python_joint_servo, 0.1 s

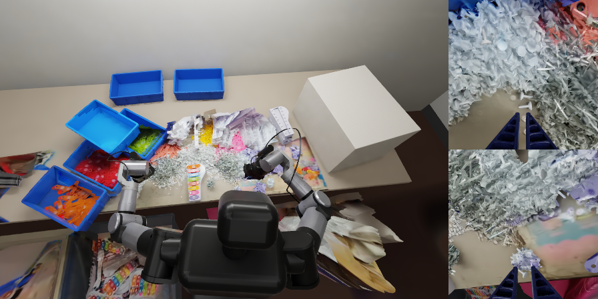R joints -53 -41 40 -85 -70 78 -35, 419 -96 97, 10 34 -94, -24 -91 -35, 15. L joints -22 50 1 -75 44 81 53, 406 480 58, 24 11 -97, 64 -77 7, 9. Camera -49 38 1284, 48 0 -88, 4 -100 2
right.servo_j([-0.924, -0.708, 0.697, -1.475, -1.225, 1.362, -0.609])
right.gripper.move(0.015)
left.servo_j([-0.391, 0.866, 0.022, -1.316, 0.767, 1.409, 0.927])
left.gripper.move(0.009)

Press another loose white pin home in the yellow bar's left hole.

right.servo_j([-0.964, -0.703, 0.701, -1.378, -1.214, 1.413, -0.515])
right.gripper.move(0.016)
left.servo_j([-0.401, 0.871, -0.003, -1.302, 0.765, 1.398, 0.990])
left.gripper.move(0.008)
